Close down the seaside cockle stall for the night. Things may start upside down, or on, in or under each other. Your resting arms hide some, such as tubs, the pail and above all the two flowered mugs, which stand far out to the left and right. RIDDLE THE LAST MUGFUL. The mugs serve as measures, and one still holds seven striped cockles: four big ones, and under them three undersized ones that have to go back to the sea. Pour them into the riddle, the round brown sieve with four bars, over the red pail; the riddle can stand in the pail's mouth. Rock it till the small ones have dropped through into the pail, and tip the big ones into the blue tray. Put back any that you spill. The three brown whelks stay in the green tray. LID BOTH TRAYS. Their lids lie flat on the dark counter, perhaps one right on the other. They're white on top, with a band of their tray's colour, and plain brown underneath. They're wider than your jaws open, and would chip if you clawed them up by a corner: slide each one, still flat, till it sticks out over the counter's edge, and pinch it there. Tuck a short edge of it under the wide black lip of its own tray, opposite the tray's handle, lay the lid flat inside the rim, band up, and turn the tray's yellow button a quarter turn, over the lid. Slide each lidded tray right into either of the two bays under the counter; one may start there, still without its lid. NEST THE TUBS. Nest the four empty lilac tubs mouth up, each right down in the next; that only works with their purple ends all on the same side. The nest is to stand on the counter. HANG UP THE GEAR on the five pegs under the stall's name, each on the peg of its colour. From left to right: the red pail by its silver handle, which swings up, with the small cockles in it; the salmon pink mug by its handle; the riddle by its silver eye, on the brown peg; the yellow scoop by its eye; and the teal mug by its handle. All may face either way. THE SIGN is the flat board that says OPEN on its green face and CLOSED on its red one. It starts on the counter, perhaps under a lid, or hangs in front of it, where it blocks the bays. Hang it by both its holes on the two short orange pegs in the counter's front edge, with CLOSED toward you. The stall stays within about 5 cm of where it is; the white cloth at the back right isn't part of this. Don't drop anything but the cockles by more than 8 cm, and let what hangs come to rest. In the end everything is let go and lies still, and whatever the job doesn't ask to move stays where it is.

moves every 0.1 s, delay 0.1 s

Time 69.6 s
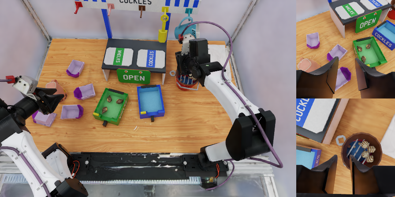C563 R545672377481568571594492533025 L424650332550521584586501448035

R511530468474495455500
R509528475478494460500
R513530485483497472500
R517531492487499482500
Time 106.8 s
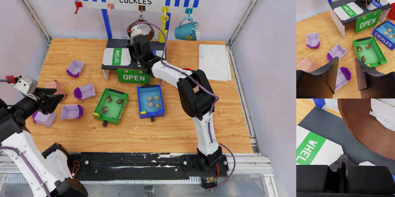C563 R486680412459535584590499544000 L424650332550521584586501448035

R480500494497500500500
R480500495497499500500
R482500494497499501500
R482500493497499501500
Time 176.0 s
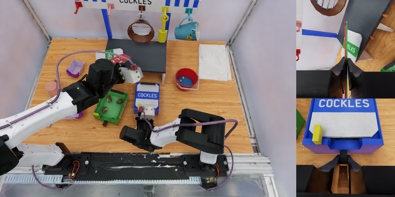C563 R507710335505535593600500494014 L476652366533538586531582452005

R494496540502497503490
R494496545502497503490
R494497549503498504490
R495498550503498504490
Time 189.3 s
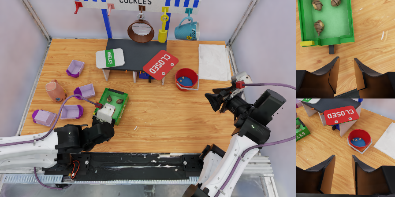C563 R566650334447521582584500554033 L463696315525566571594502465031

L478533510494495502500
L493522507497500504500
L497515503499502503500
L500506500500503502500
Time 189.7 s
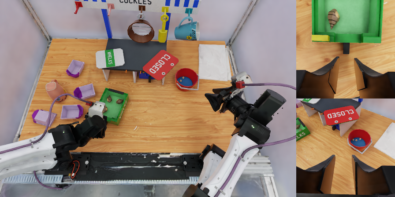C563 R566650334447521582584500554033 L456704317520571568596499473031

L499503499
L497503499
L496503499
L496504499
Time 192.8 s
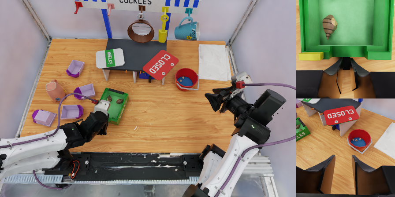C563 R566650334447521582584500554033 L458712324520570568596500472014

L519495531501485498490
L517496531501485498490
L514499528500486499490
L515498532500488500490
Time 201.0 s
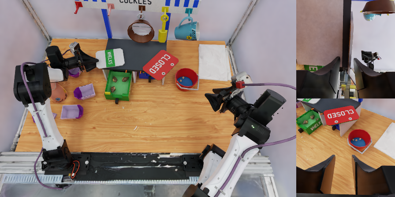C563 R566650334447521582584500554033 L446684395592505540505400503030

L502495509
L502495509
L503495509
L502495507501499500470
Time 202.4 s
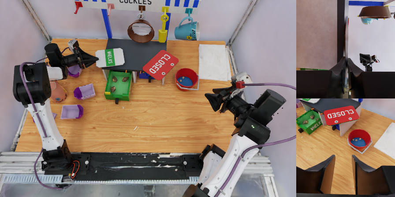C563 R566650334447521582584500554033 L445681397589506546505400505005

L503460465497451505496
L504469457496447506496
L503477455496445507496
L494488454497442507496
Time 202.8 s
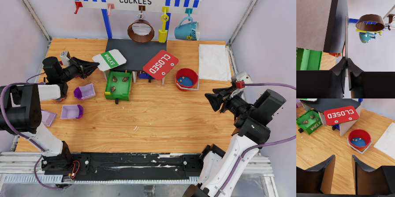C563 R566650334447521582584500554033 L450673382562517577508401515005

L485499453497438506496
L482511449498437505496
L480519444498436504496
L506523436498450503496
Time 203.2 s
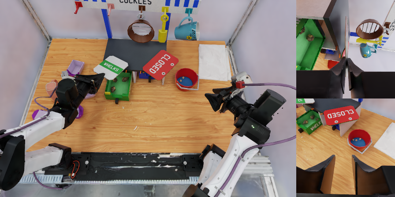C563 R566650334447521582584500554033 L457671365524522595508402520005

L533524427498463502496
L527524444501468501496
L512532466501471502496
L490527502503475500496
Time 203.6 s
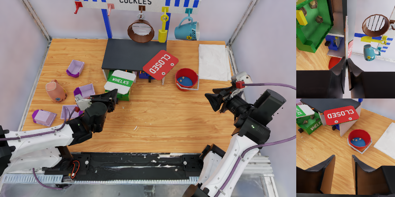C563 R566650334447521582584500554033 L473678346505525597505403525005

L478511529507479494496
L484494533509486489496
L492494531508492490496
L493503524505495496496
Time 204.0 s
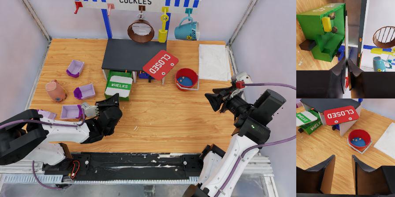C563 R566650334447521582584500554033 L470688351487526596504404527005

L494506520502496499496
L496501513502498499496
L499495509502499498496
L501490506503500497496
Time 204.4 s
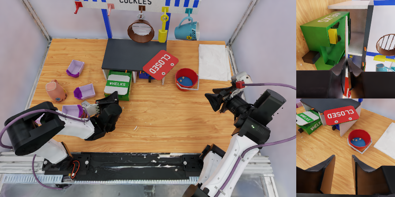C563 R566650334447521582584500554033 L467693355482525595505404527005

L501491505503500497496
L500492505502500497496
L500493505502500498496
L499494504
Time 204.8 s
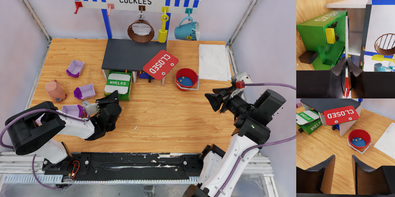C563 R566650334447521582584500554033 L468692356483524595504403525005

L500494502
L501496501
L501497500
L500497500
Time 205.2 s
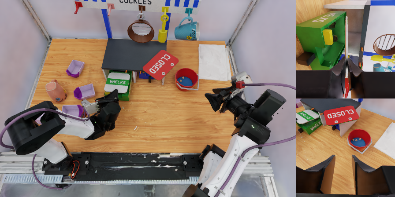C563 R566650334447521582584500554033 L467691357483524596503403525005

L500498500
L500498500
L500498500
L500498500
L500498500
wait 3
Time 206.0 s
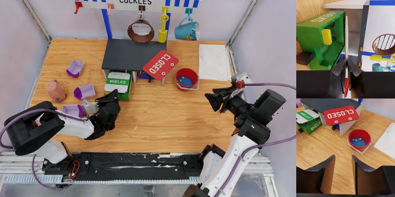C563 R566650334447521582584500554033 L468691357483523596503403524005

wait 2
L501502503501500499496
L501504505503500497496
L501509506503499498496
L500515505
L499516503
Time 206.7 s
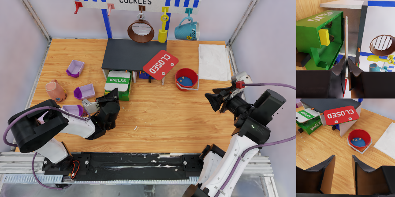C563 R566650334447521582584500554033 L468691358483521596500402522005

L498513502501500501496
L497513501
L497516499500500503496
L496517498499500503496
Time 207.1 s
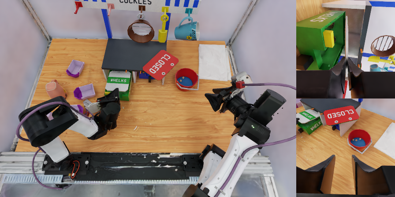C563 R566650334447521582584500554033 L468693359483520596499402520005

L496515497499500503496
L495512497498500503496
L495511496498500504496
L494511496498500504496
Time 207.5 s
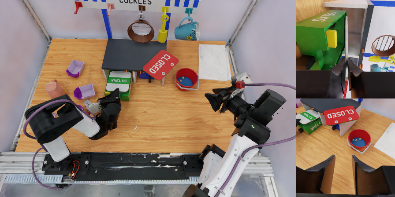C563 R566650334447521582584500554033 L469694360483519597499402519005

L494511496498500504496
L494512496498500504496
L495512496498500503496
L496509497498500503496
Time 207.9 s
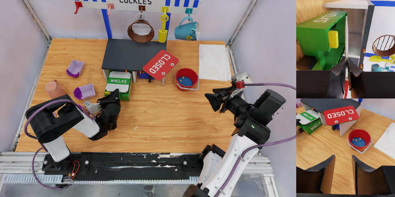C563 R566650334447521582584500554033 L468695359483519597500402519005

L498505498
L498503499
L498503499
L498503499
L499503499
L499503499
L499503499
L499503499
L499503499
L499503499
L499503499
L499503499
L499503499
L499503499
L499503499
L499502499
hold
L500501502
L501501504501500500496
L501501506
L501500509
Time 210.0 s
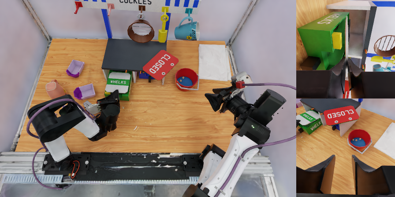C563 R566650334447521582584500554033 L468696359483519597501402520005

L501500509
L501500509502500500496
L502499509
L502499509
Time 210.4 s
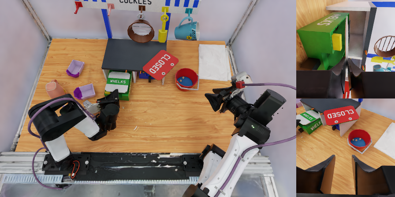C563 R566650334447521582584500554033 L467696360482519597501402519005

L503497509
L503496510
L504497511
L504497511
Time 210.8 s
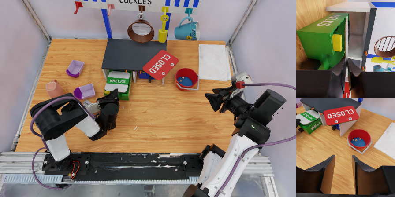C563 R566650334447521582584500554033 L467696361482518597502402519005

L504497510
L505497508
L505497507
L505497507
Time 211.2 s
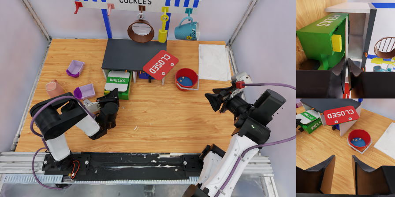C563 R566650334447521582584500554033 L467696361482519597502402519005

L505497507
L505497506
L504497504
L504497502
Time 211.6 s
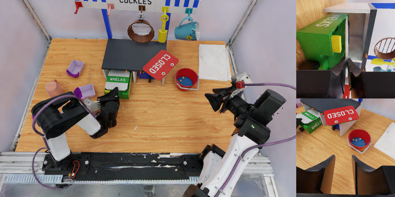C563 R566650334447521582584500554033 L467696363481518597502402519005

L503497501
L503497500
L503497500
L502498500
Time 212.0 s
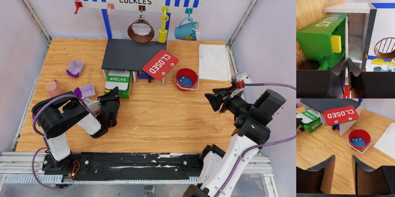C563 R566650334447521582584500554033 L467696363481518597502402519005

L502498500
L502498500
L502498500
L501498500
L501498500
L501498500
L501498500
L501498500
L501498500
L501498500
L501498500
L501498500
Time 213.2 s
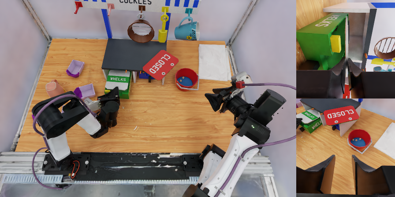C563 R566650334447521582584500554033 L467696363482518597502402519005

hold
hold
L500499502502500499496
L501499503503500498496
L501501504503500499496
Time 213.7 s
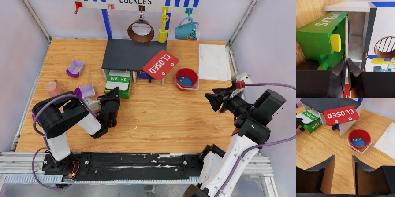C563 R566650334447521582584500554033 L468696363482518597502402518005

L500502505503500499496
L499501506
L499502507502499500496
L499502507
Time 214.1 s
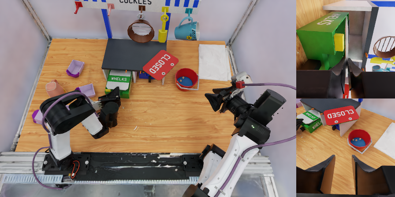C563 R566650334447521582584500554033 L468697364483515597501401516005

L498503507502499501496
L497502505
L497502504
L497502503
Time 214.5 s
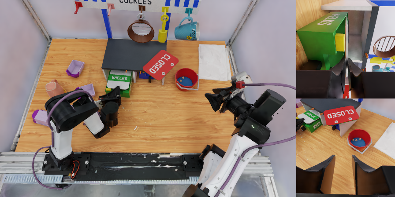C563 R566650334447521582584500554033 L468697365483513598501401514005

L497502502
L497502502
L497502502
L497502502
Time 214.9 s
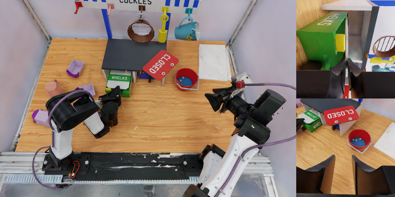C563 R566650334447521582584500554033 L468697366483513598501401513005

L498502501
L498502500
L498502500
L498502500
L498502500
L498502500
L498502500
L498502500
L498502500
L498501500
L498502499
L498501499
L499502499
L499501499
L499501499
L499501499
hold
L499501499
L499500501498500501496
L499499502497501501496
L500498503
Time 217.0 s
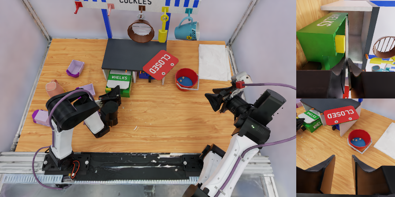C563 R566650334447521582584500554033 L468697366483513598501401513005

L500496504
L501498505
L502498505500501500496
L502500505
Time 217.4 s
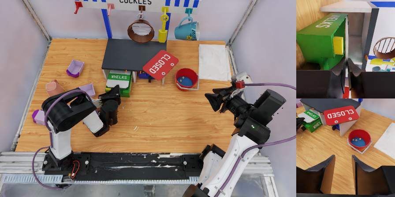C563 R566650334447521582584500554033 L468697367483515597501401515005

L502500505
L502500505
L502500504
L502500503
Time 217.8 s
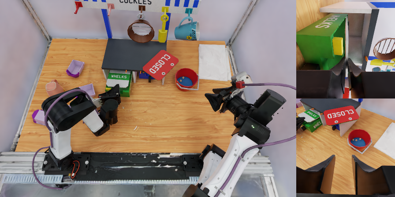C563 R566650334447521582584500554033 L468697368483515597501401515005

L503500503
L503500503
L503500502
L503500501
L503500500
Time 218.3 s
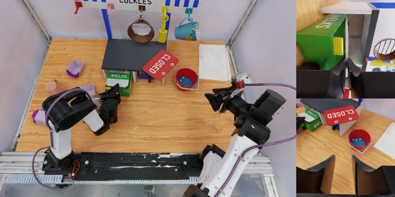C563 R566650334447521582584500554033 L468697368482514597501401515005

L503500500
L503500500
L502500500
hold
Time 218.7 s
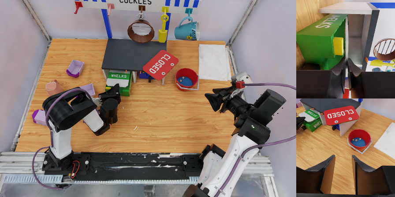C563 R566650334447521582584500554033 L468697368483514597501401515005

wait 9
L501500500500500500514
L501500500500500500506
hold
L499494500502499497495
L499491501503498496500
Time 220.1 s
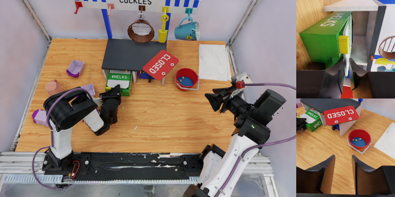C563 R566650334447521582584500554033 L468700368485517597505402518011

L499490501503498496500
L498491501503498496500
L499491501503498496500
L499491501503498496500
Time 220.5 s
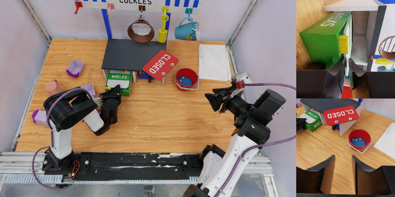C563 R566650334447521582584500554033 L468699368485517597505402518009

L499494501503498496500
L500497502503499496500
L500502502503499497500
L501508501
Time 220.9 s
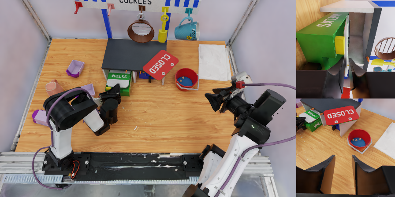C563 R566650334447521582584500554033 L468697369484514598501401515009

L500516501499500501500
L499519500498500502500
L499514500498500502508
L499511500499500502508
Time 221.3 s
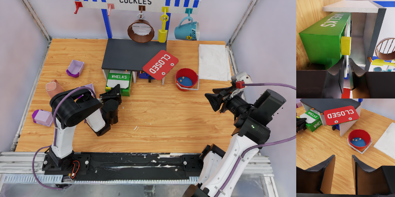C563 R566650334447521582584500554033 L468700369484514598500401514010

L499507500499500501506
L499506500
L499507500
L499507499
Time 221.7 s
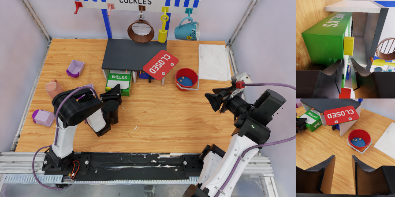C563 R566650334447521582584500554033 L468701369484514598500401514016

L499507491498499502500
L499506482498498502500
L501501476498499502500
L501499473497500503500
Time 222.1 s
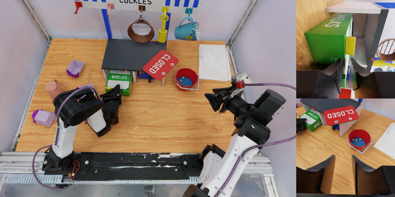C563 R566650334447521582584500554033 L469701367482514597500401514016

L498495477497500503500
L498483481499499501500
L498478482500500501500
L498485486
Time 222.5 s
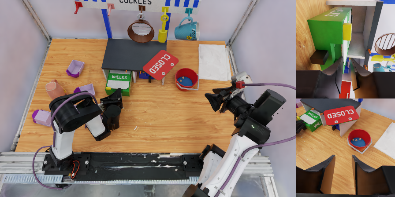C563 R566650334447521582584500554033 L470698362484514598500401514016

L496495490498500503500
L494505494497499504500
L494508494496500505500
L495506495497500504500
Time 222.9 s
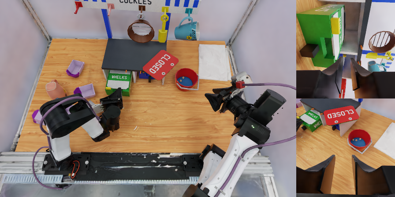C563 R566650334447521582584500554033 L471694360484512598499401512016

L495506495497500504500
L496503496498500502500
L497501498
hold
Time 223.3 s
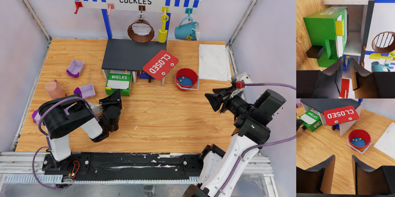C563 R566650334447521582584500554033 L470696359483514598502401515016

hold
hold
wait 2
L494518495485504513509
L487537490470508526509
